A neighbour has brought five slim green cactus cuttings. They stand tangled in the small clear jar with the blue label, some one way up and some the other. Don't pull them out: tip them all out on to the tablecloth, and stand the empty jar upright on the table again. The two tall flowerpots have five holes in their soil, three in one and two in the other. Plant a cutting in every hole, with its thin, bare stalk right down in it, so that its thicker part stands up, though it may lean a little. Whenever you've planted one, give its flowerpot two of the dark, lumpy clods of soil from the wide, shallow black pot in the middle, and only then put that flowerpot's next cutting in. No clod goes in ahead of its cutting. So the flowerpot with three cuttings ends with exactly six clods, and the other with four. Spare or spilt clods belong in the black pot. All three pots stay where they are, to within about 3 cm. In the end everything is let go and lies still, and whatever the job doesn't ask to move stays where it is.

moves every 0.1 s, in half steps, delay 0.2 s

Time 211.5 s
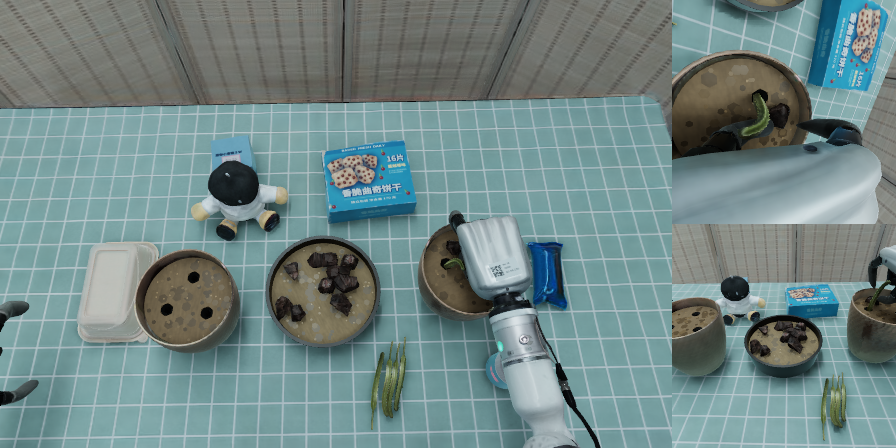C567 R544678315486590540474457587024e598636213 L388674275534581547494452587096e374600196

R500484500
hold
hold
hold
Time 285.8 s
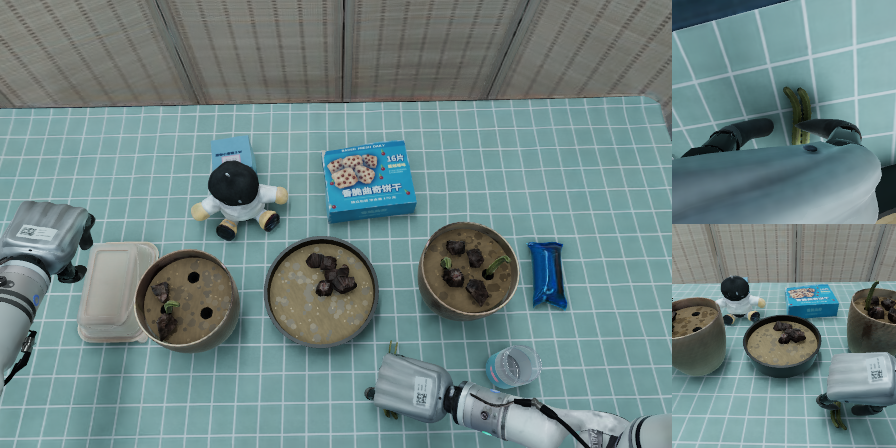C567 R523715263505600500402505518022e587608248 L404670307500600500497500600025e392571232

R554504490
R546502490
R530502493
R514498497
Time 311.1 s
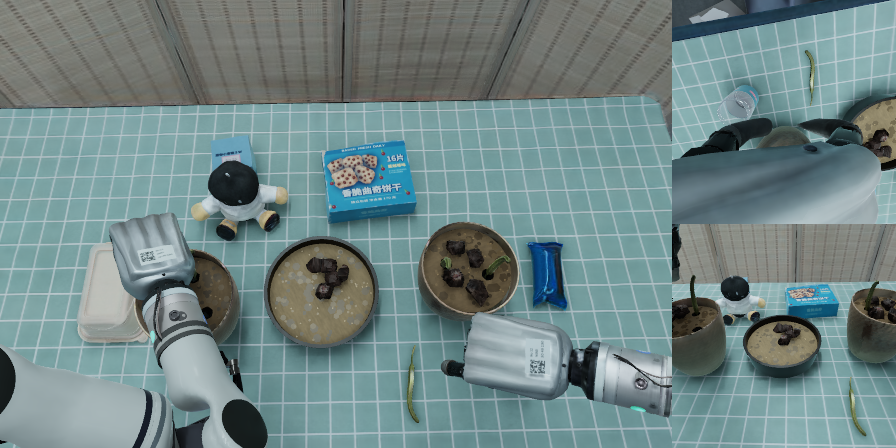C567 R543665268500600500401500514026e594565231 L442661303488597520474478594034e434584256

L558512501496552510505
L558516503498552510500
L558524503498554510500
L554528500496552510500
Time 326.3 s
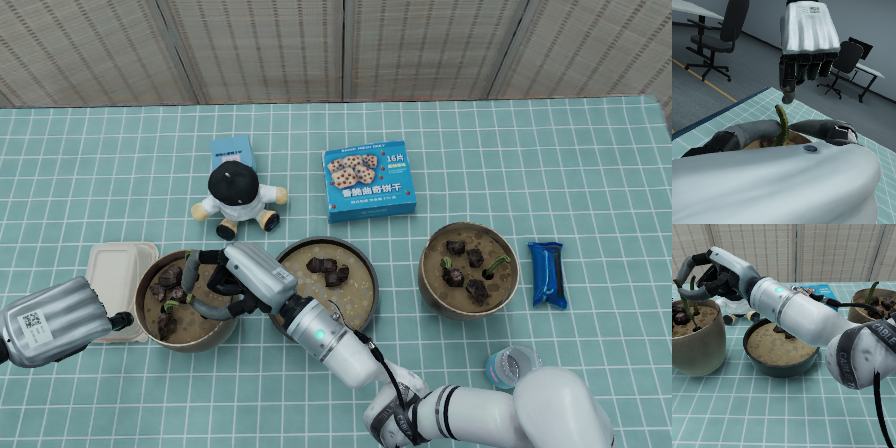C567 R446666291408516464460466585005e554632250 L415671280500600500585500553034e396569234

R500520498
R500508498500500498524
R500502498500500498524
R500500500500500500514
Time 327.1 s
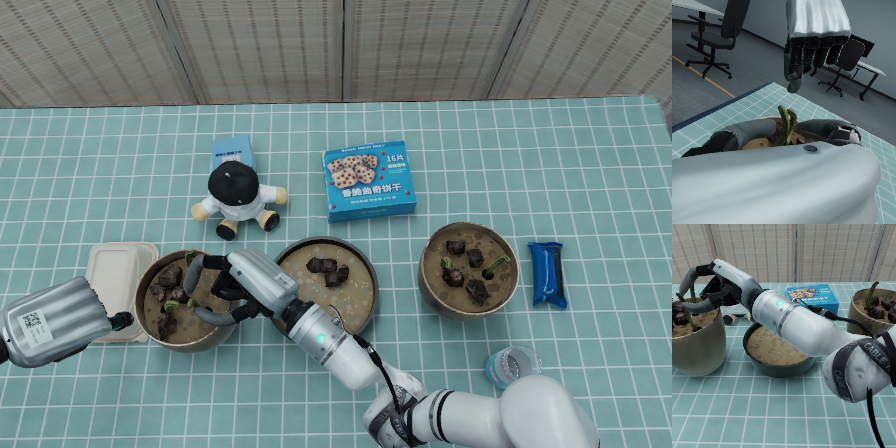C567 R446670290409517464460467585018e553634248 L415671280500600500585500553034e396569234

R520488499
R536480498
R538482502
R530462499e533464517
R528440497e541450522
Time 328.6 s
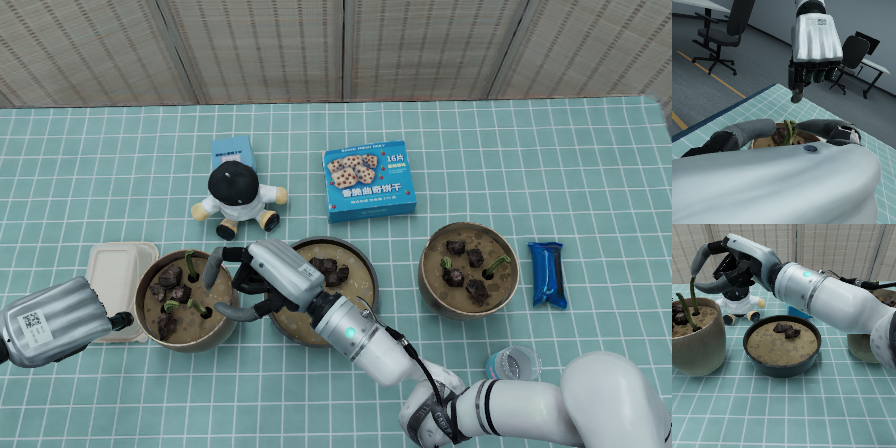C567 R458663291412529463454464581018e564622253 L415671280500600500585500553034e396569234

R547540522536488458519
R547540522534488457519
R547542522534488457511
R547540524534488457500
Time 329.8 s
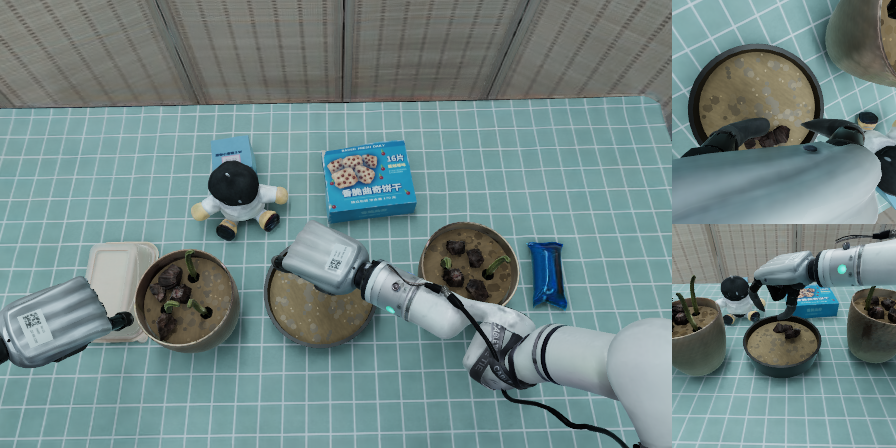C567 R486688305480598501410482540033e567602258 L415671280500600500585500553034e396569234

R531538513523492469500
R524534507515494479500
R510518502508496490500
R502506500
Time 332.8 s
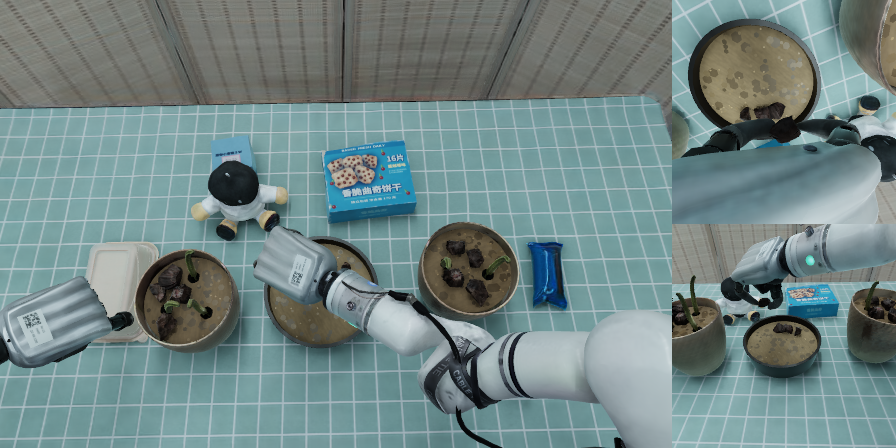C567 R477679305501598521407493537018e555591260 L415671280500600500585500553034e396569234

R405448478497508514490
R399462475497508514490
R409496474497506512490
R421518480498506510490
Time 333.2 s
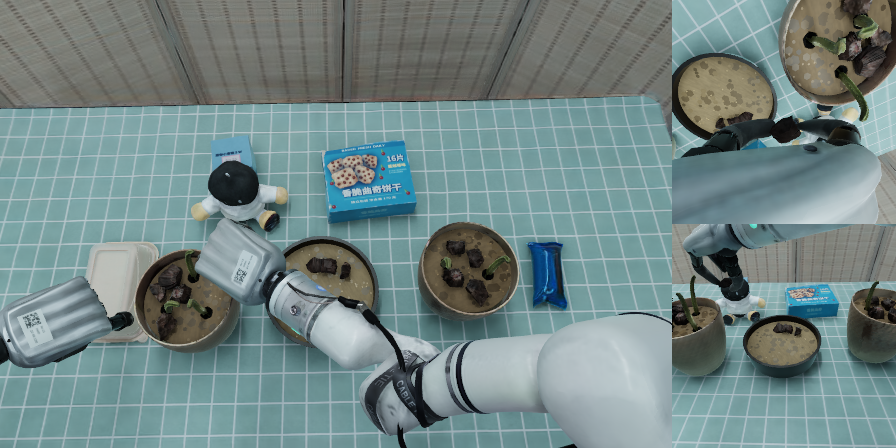C567 R458668301494598520410486542018e543587259 L415671280500600500585500553034e396569234

R451540486498504506490
R468542491
R488526495
R496508498
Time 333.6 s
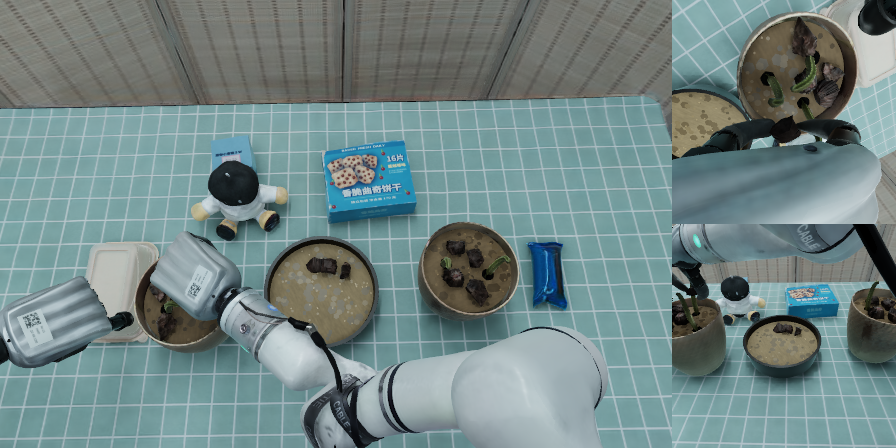C567 R447673298489598519412482544018e533592258 L415671280500600500585500553034e396569234

hold
hold
hold
hold
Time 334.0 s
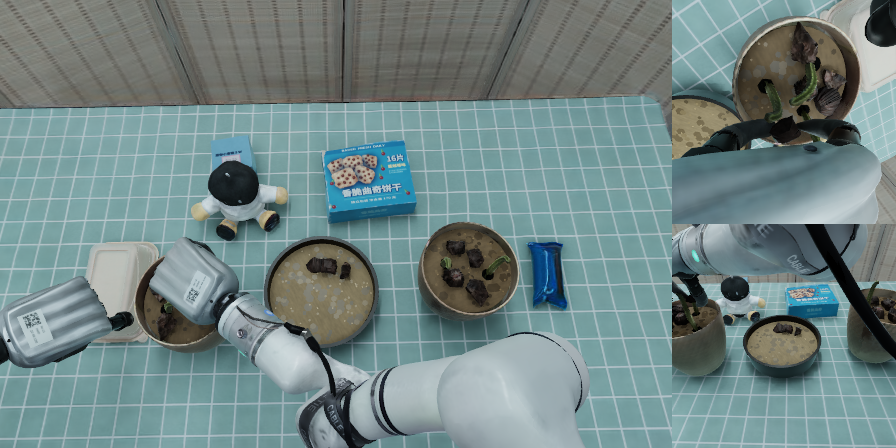C567 R447675298489598519412482545018e531596258 L415671280500600500585500553034e396569234

R496518500500500502490
R494536500
R498540498
R500528498
R500514498500502500518
R502506498500502500518
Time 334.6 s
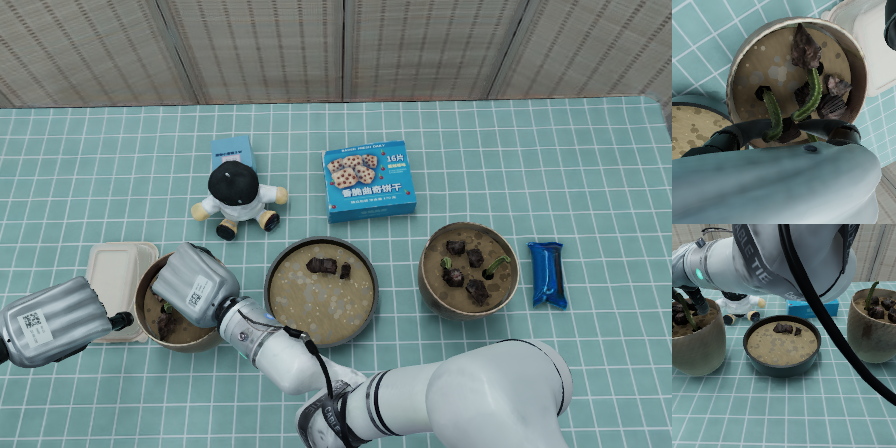C567 R446681298488597519413481545018e530600257 L415671280500600500585500553034e396569234

R500500500500500500514
R500500500500498500505
hold
hold
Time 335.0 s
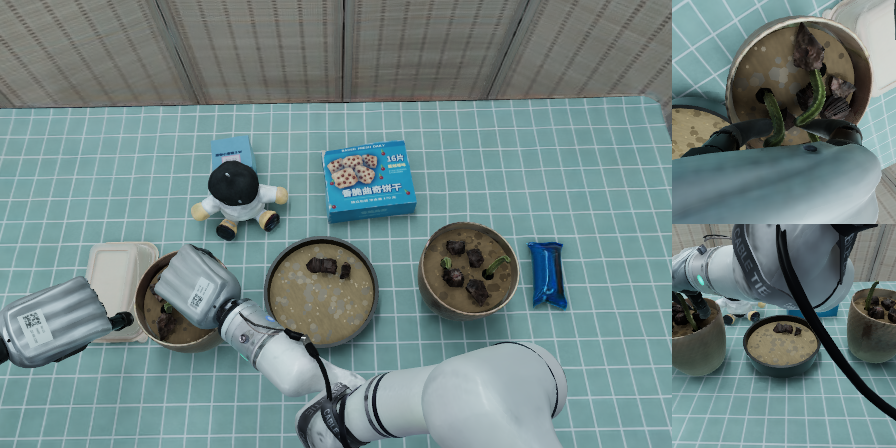C567 R445682297488597519413481545024e530601257 L415671280500600500585500553034e396569234

hold
R500484500
R500468500
R496444500
R496432498
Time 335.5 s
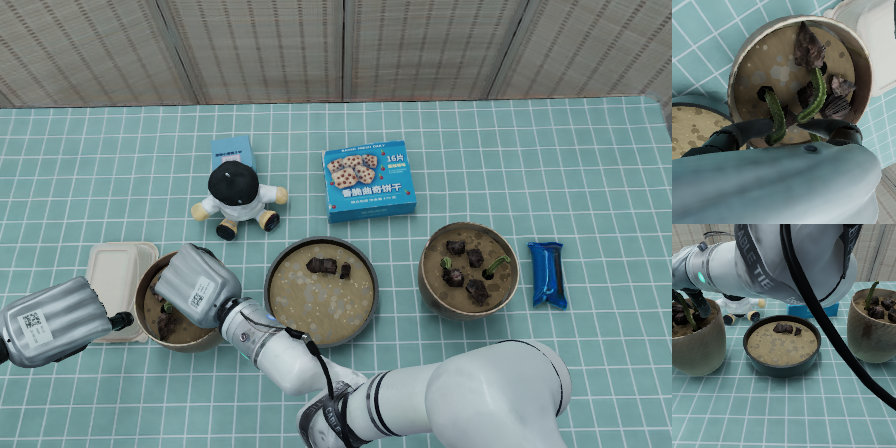C567 R446679298489597519413481545024e531598258 L415671280500600500585500553034e396569234

R496454498
R498484498
R500502496
hold
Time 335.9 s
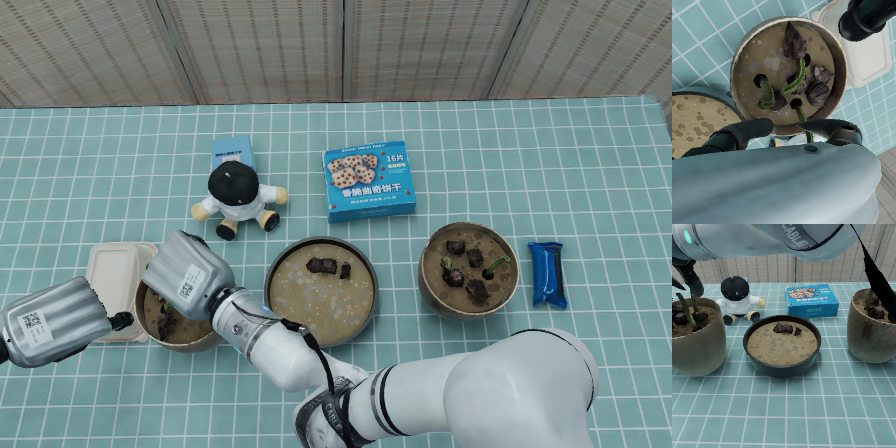C567 R446671298488597519413481545024e532591258 L415671280500600500585500553034e396569234

hold
R516470503496510500500
R532440509494522500500
R551444522494536502500
R567476525490544502500
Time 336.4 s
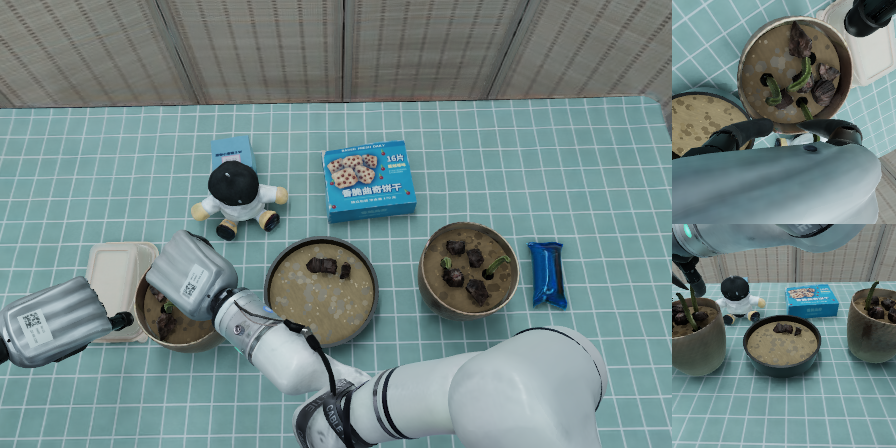C567 R449665299490598518416482552024e531587257 L415671280500600500585500553034e396569234

R581516526488550499510
R581536528488554499510
R583562526488554499507
R581570528488552499500
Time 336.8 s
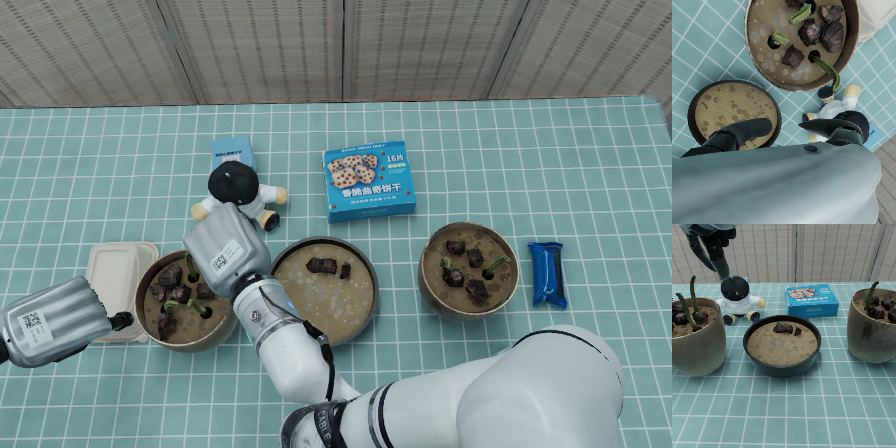C567 R463665304495599514435486575029e530582256 L415671280500600500585500553034e396569234

R581580526488550499500
R579584526488550501500
R573588523488548499500
R569588523490544500500
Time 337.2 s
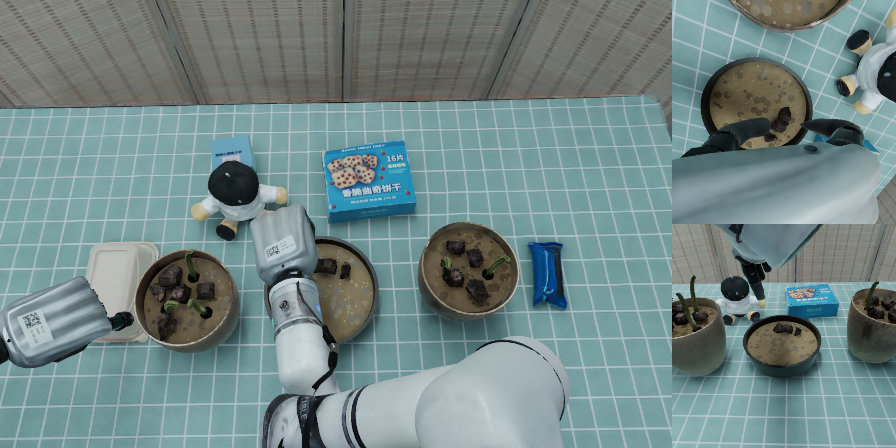C567 R481681311499600506471494595031e525594255 L415671280500600500585500553034e396569234

R549572514492532502500e496568492
R536558508494522500500
R516532505498512500500
R504512500
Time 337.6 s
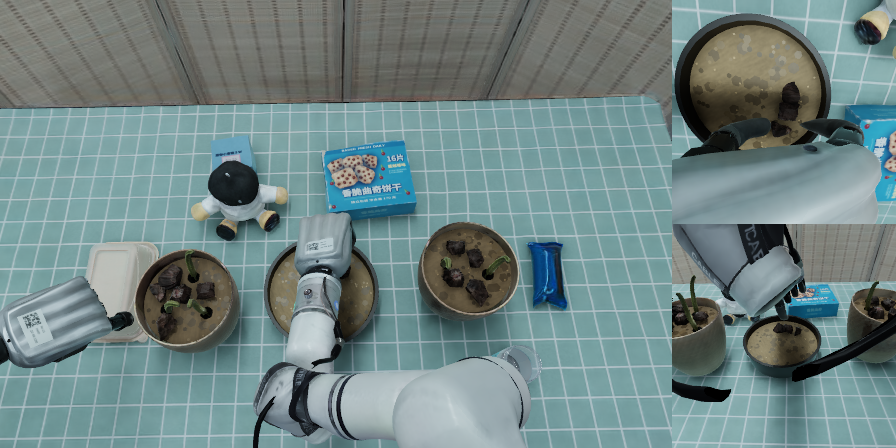C567 R492695314500600500494500600031e524605254 L415671280500600500585500553034e396569234

hold
hold
hold
R498522498
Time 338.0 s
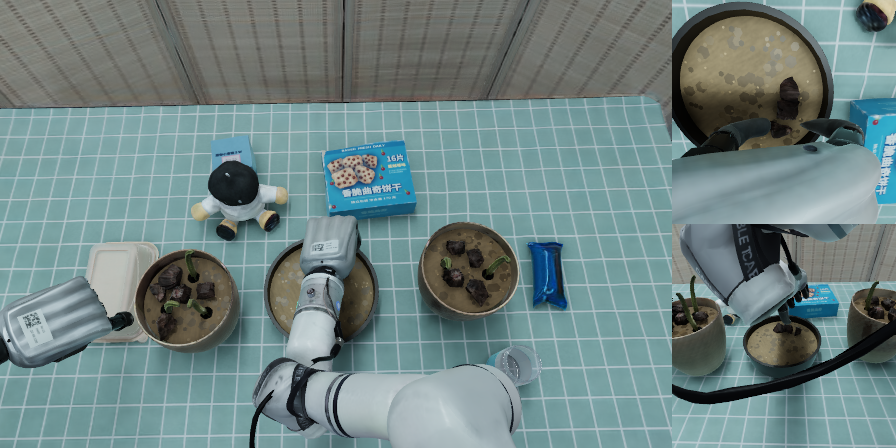C567 R493697315500600500496500600031e523609253 L415671280500600500585500553034e396569234

R500546498
R500550496
R502536498
R500524502
R500520500
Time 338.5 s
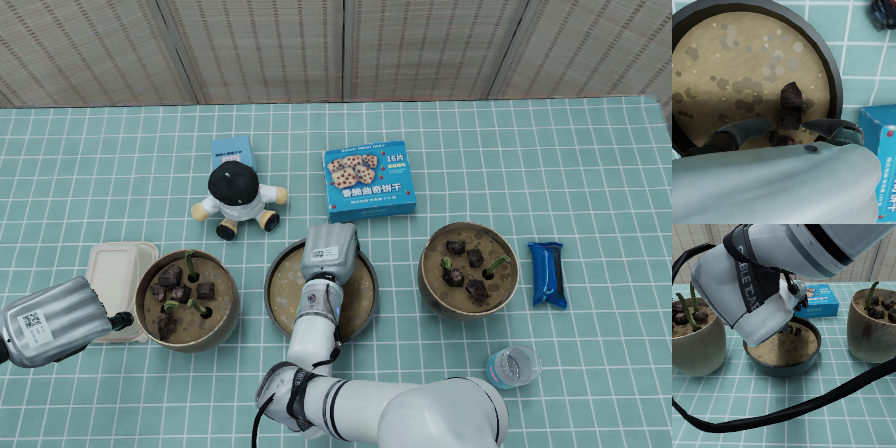C567 R493705314500600500496500600031e522614251 L415671280500600500585500553034e396569234

R500514500500500500489
R502512500500500500489
R502506500500500500473
R500504498500500500477
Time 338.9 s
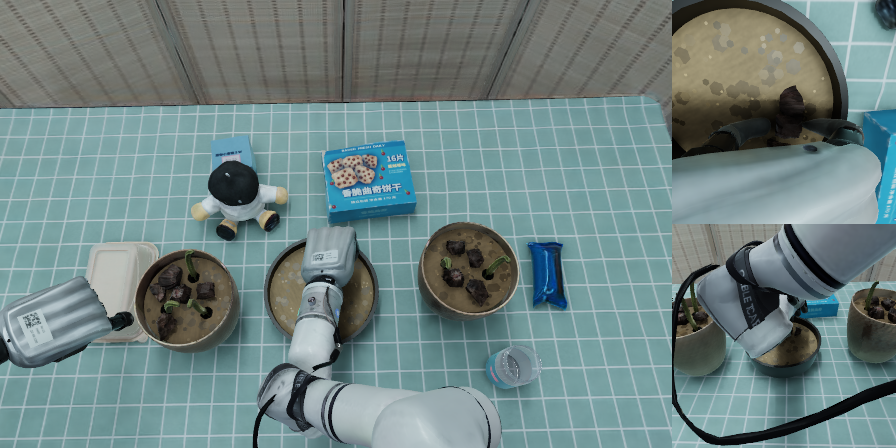C567 R493708315500600500497500600026e521617250 L415671280500600500585500553034e396569234

R500500500500500500487
R500500500500500500487
R500500500500500500487
R496472500500498502490
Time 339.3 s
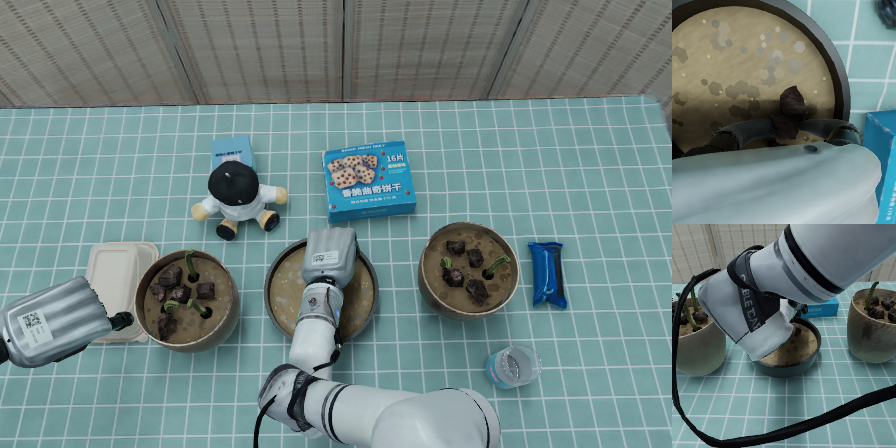C567 R493708314500600500497500600018e521616250 L415671280500600500585500553034e396569234

R492444500
R478410501502498506490
R466396494502496510490
R456390494501494512490
R454392494501492514490
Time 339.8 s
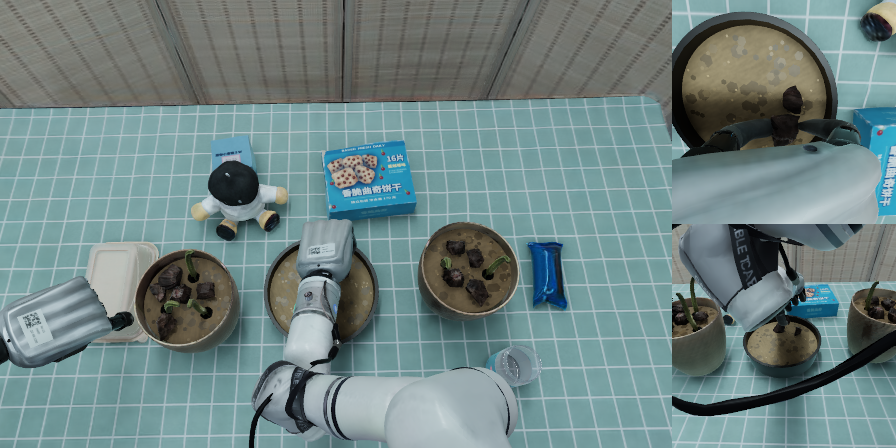C567 R490696313497600500495500600018e523607254 L415671280500600500585500553035e396569234

R448394492501492514490
R448394492503492514490
R442396489503490516490
R443398487501490516490
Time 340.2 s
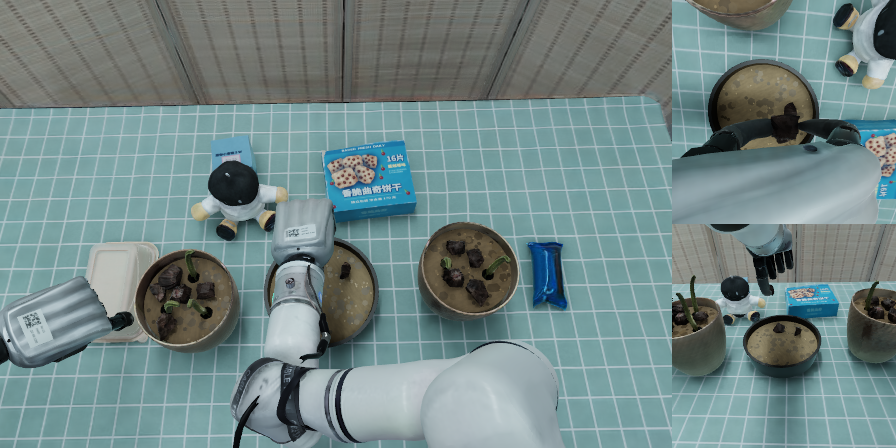C567 R479672312487599500489498599018e527590256 L415671280500600500585500553035e396569234

R439402487501490518490
R433404487501490520490e512462495
R427416485503488520490e506476494
R421426482503488524490
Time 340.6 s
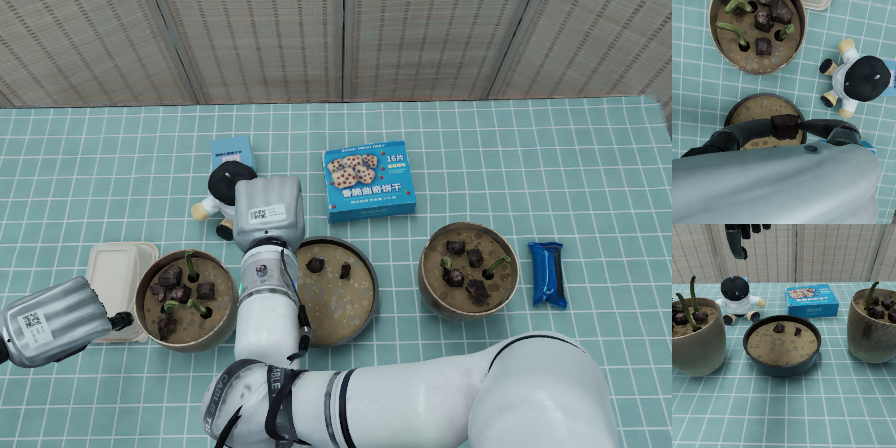C567 R467652309475597500482495598018e528580255 L415671280500600500585500553035e396569234

R427468483501488520490
R437504487501490518490
R452560488501492512490
R466596492502494508490
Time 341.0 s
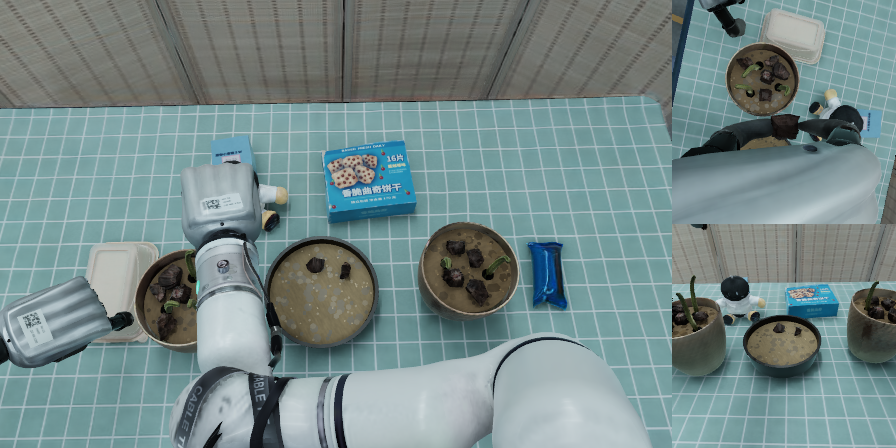C567 R452644306460592499476491597018e527580254 L415671280500600500585500553035e396569234

R482616493
R490614498500496502490
R496590498
R500570498
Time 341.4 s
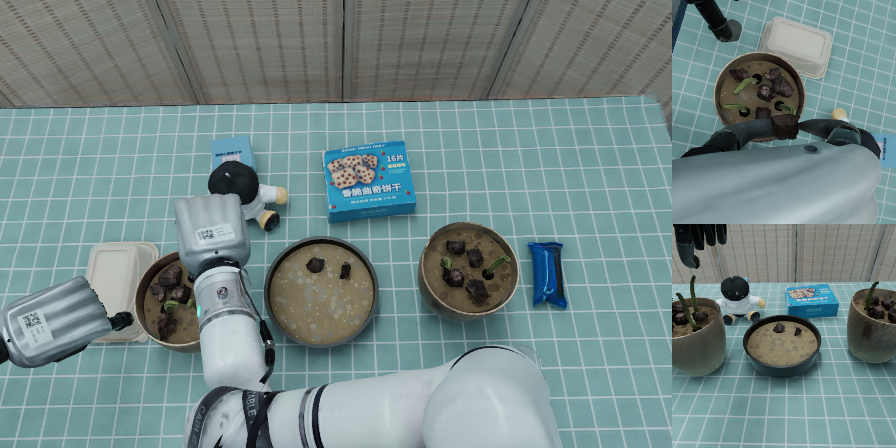C567 R447664305456590499474489596018e523592254 L415671280500600500585500553035e396569234

R500548490
R501538480492498496490
R499518486494498498493
R500500500500500500493
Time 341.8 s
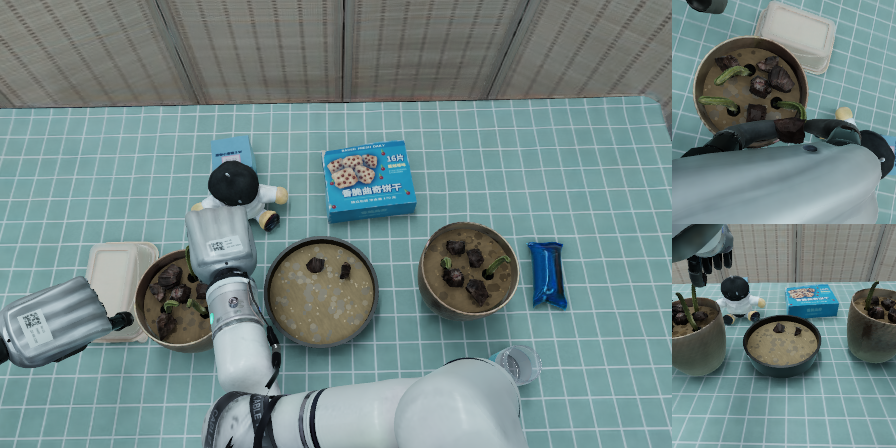C567 R447673305456590498473489596013e521600254 L415671280500600500585500553035e396569234

R498498500500500500493
hold
R498518500
R500538500
R502540498
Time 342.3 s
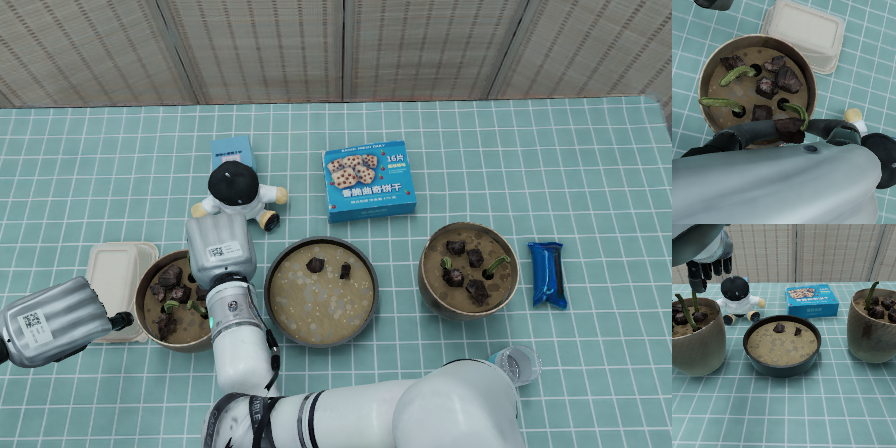C567 R447673305456590498474489596012e521601253 L415671280500600500585500553035e396569234

R502528500
R500512502502500500521
R502506500500500500521
R502502500500500500514
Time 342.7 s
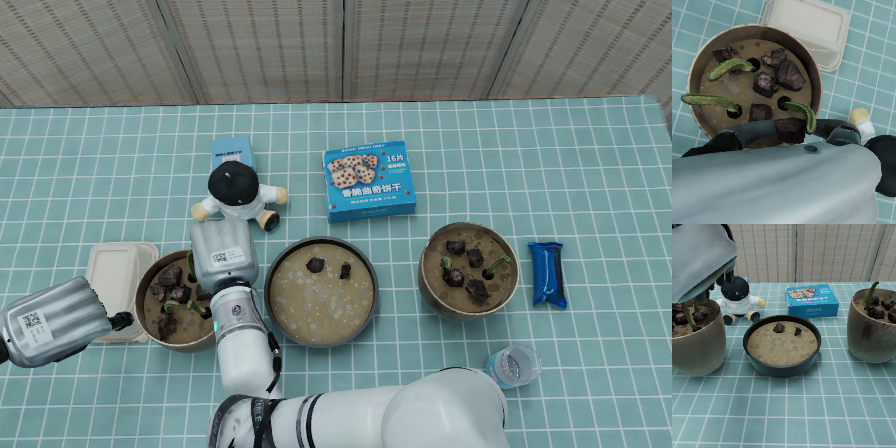C567 R446679305456590498473489596013e520604253 L415671280500600500585500553035e396569234

R502500500500500500505
hold
hold
hold
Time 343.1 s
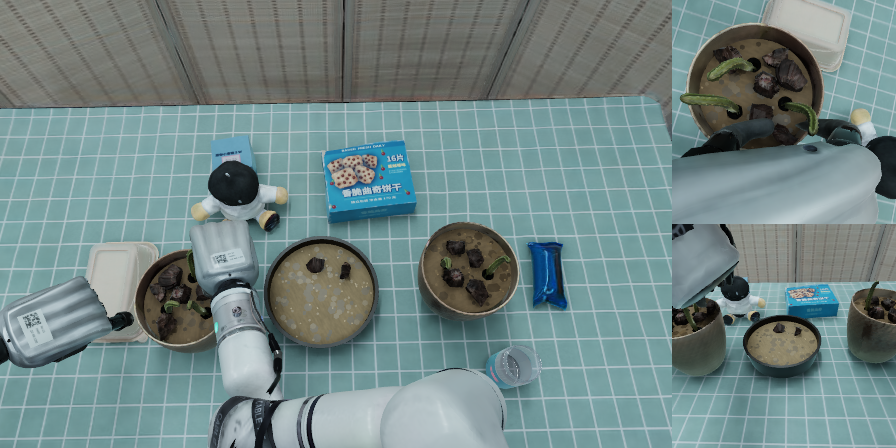C567 R446679305456590498473489596022e520604253 L415671280500600500585500553035e396569234

R502484500
R500468500
R498444502
R496432500
R498454500
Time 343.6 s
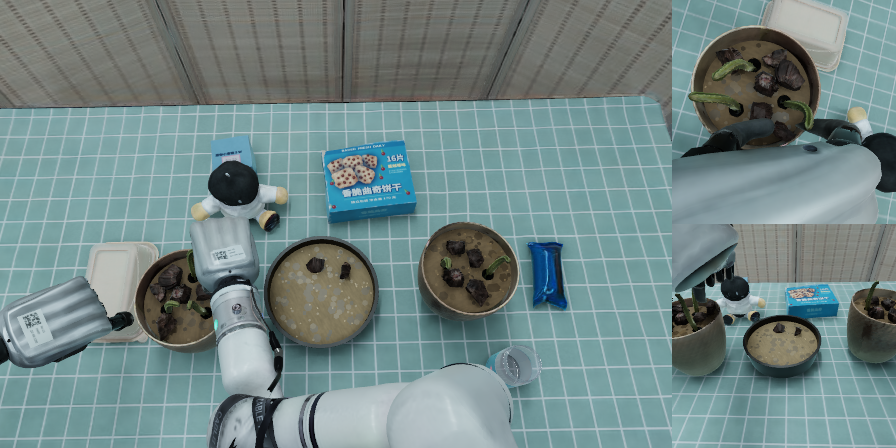C567 R447675305457590498473489596022e521602253 L415671280500600500585500553035e396569234

R498484498
R498502496
hold
hold
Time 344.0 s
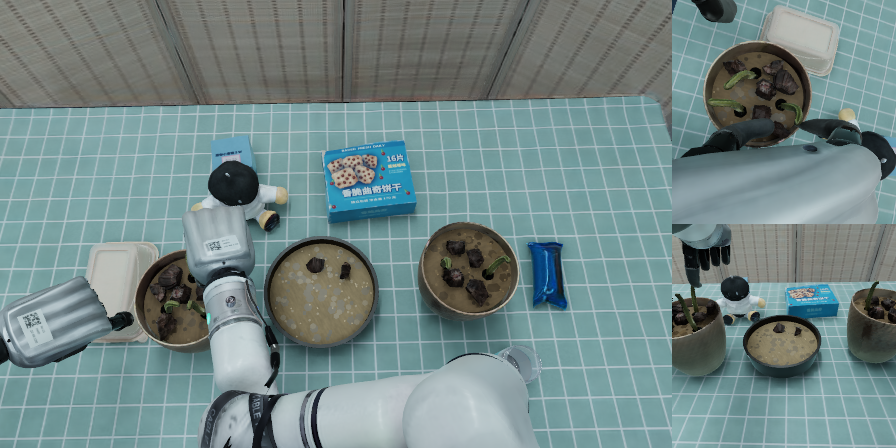C567 R447668305456590498473489596022e523596254 L415671280500600500585500553035e396569234

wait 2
R536494502500500496500
R574488503500498492500
R606482513502500490533
R614480513503500488533
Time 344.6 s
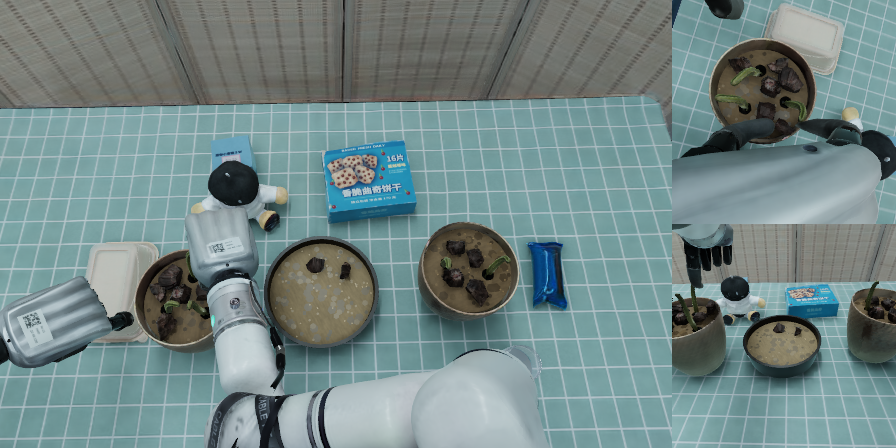C567 R453667305459591498472490595022e528593256 L415671280500600500585500553035e396569234

R616480511501500488518
R616480511501498488505
R616482511503498488500
R614482511503498488500
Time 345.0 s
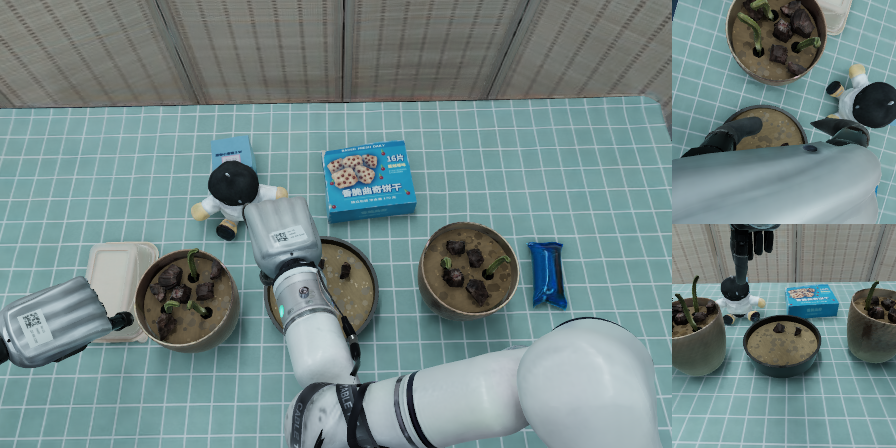C567 R475663307466594498470491595051e544585259 L415671280500600500585500553035e396569234

R614482509501498486500
R616482507501500488500
R616484507501500488500
R616486507501498488500
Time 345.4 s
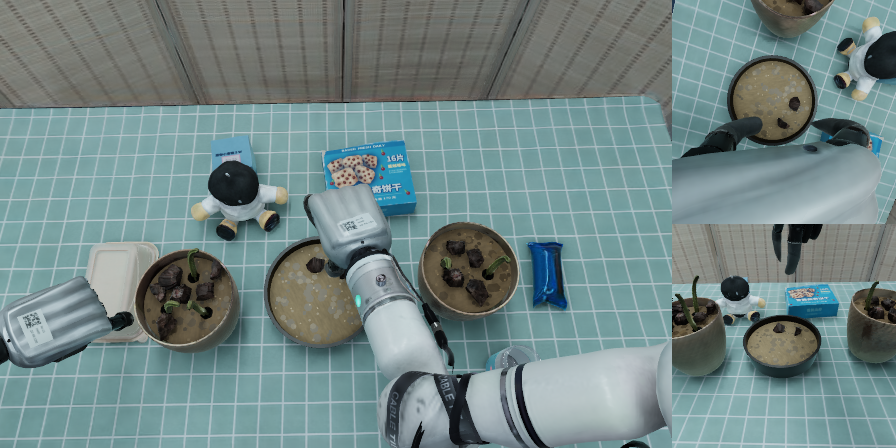C567 R498660308474597498468493594051e561576256 L415671280500600500585500553035e396569234

R616488509501498488500
R618490507501498488500
R616492505501498486500
R616494505501500486500
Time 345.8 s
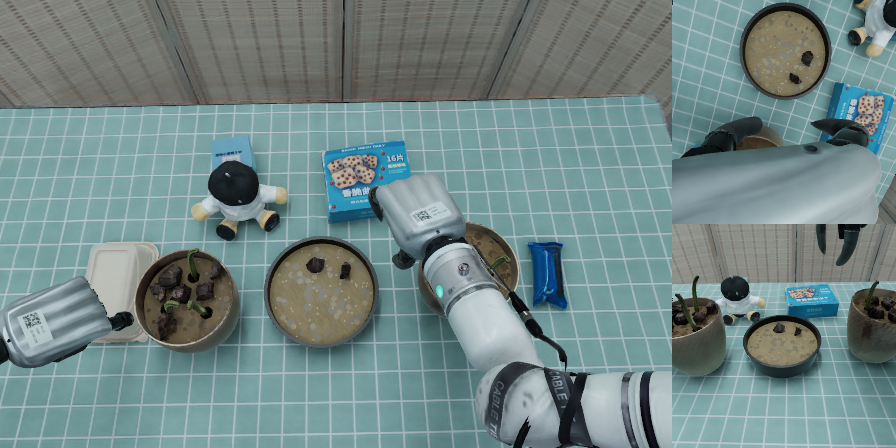C567 R520657310482598498465495594051e577569248 L415671280500600500585500553035e396569234

R616500505501500488500
R618504507501498488500
R620514507501498486500
R616520505503498486500
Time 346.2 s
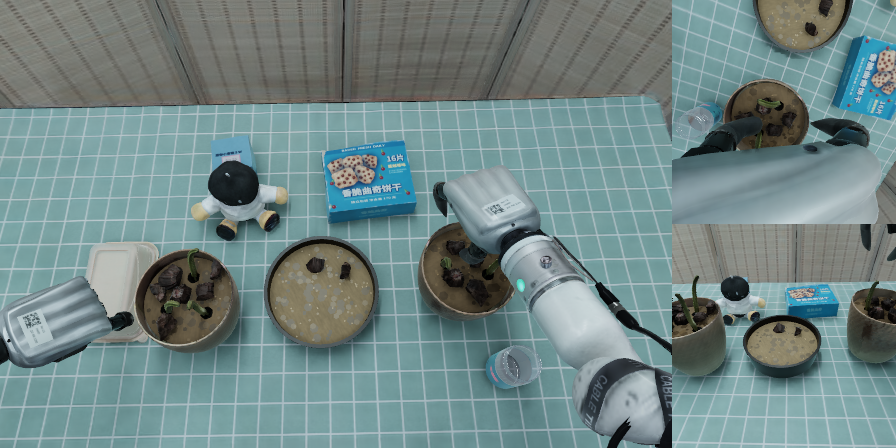C567 R543656311491600499464498593051e588566237 L415671280500600500585500553035e396569234

R602540503501498488500
R590556504500500490500
R554560500
R526556499
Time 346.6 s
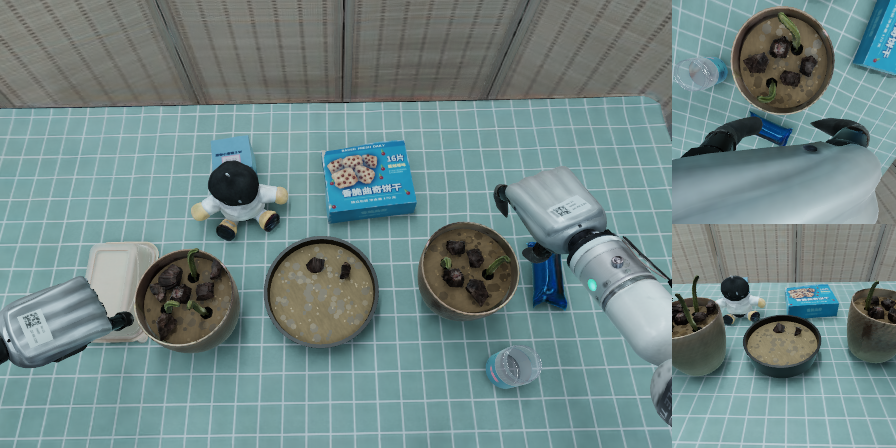C567 R563663313499600500463500593051e597570231 L415671280500600500585500553035e396569234

R506532500
R504510498
R502500500
hold
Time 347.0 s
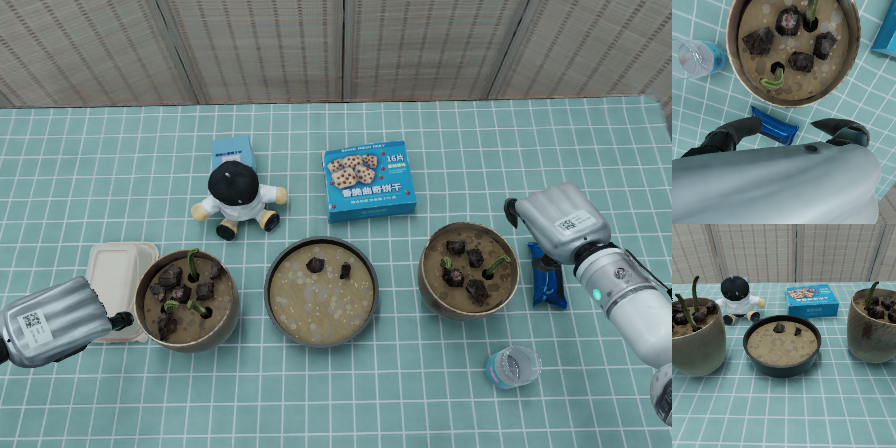C567 R566670312499600500463500593051e600576231 L415671280500600500585500553035e396569234

hold
hold
hold
hold
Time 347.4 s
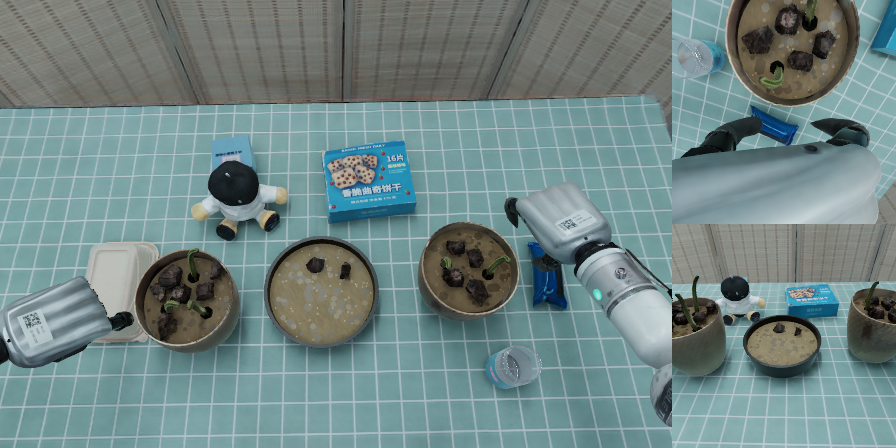C567 R566670313499600500463500593051e600576231 L415671280500600500585500553035e396569234

hold
hold
hold
hold
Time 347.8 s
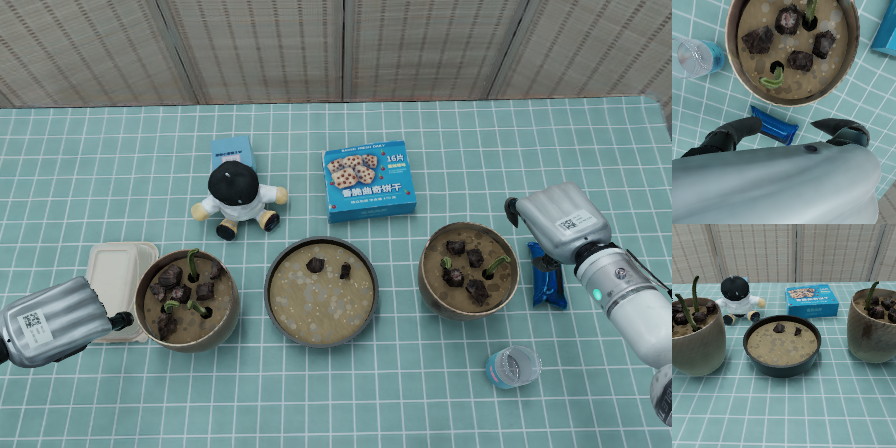C567 R566670312499600500463500593051e600576231 L415671280500600500585500553035e396569234

hold
hold
hold
hold
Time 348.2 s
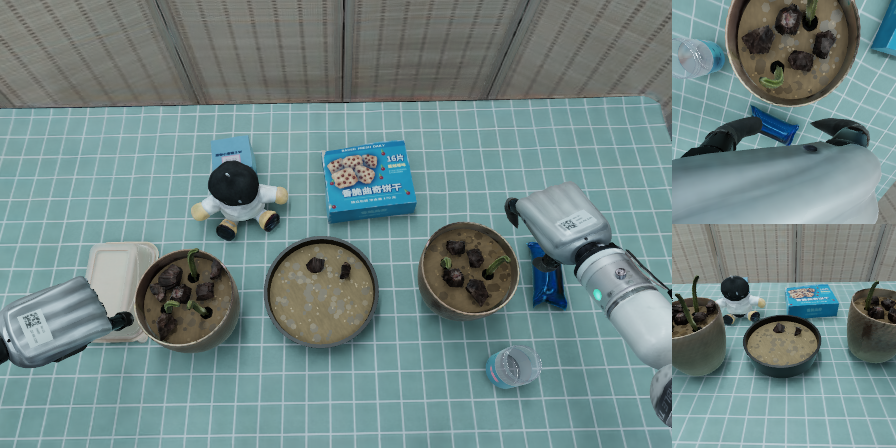C567 R566670312499600500463500593051e600576231 L415671280500600500585500553035e396569234

done
